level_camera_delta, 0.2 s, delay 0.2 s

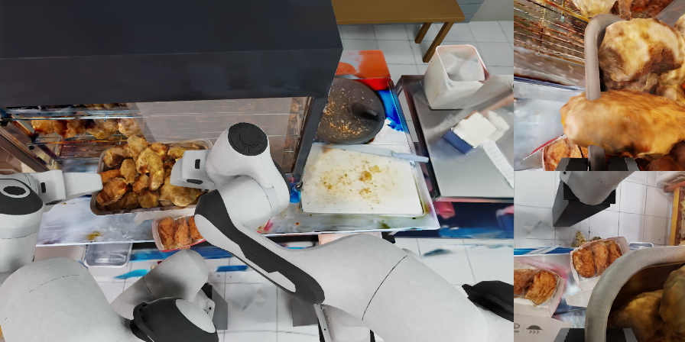R -111 696 315, -35 93 10, -94 -35 -3, 10. L -407 711 318, 50 76 41, 84 -54 -2, 11. Camera 1100, 1 89 46, 100 -1 0

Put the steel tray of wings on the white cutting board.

R559470496500501503490 L560454500502498496489
